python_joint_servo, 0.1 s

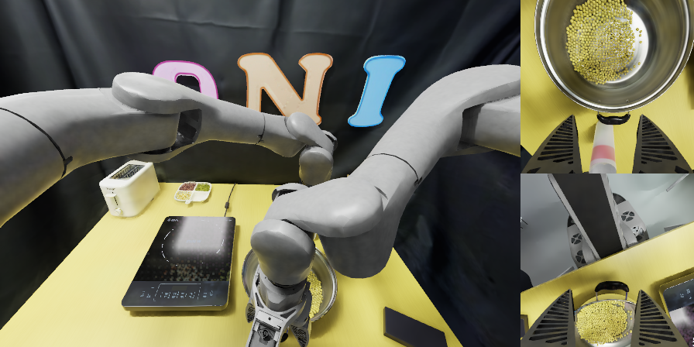R joints 31 -23 -113 -155 6 -65 66, 96 -33 148, 12 -5 -99, 40 92 0, 107. L joints -25 -1 108 -71 22 -35 -58, 374 -152 145, 25 -11 -96, 40 92 0, 107. Base. Camera -119 27 654, 86 -4 -51, -3 -100 4
right.servo_j([0.538, -0.398, -1.971, -2.709, 0.109, -1.127, 1.145])
right.gripper.move(0.107)
left.servo_j([-0.435, -0.010, 1.883, -1.247, 0.377, -0.607, -1.015])
left.gripper.move(0.107)
base.move(0.000, 0.000, 0.000)

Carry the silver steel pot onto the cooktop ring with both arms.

right.gripper.move(0.108)
left.gripper.move(0.108)
base.move(0.010, 0.002, -0.001)
